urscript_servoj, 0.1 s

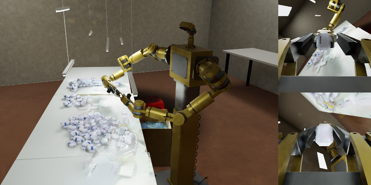R joints -56 38 45 -59 153 77 32, 471 -191 162, -2 100 -7, -76 -7 -64, 42. L joints 43 96 -60 -51 -106 46 126, 447 -155 179, 3 -100 6, -76 -6 -64, 57. Camera 939 1613 851, -32 -88 -34, -94 34 0
servoj([-0.9810, 0.6668, 0.7870, -1.0318, 2.6769, 1.3419, 0.5512]) # right
rq_move(138) # right
servoj([0.7511, 1.6740, -1.0475, -0.8817, -1.8587, 0.8043, 2.1950]) # left
rq_move(95) # left

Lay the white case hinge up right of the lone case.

rq_move(255) # right
servoj([0.7360, 1.6904, -1.0485, -0.8590, -1.8545, 0.8001, 2.2063]) # left
rq_move(92) # left
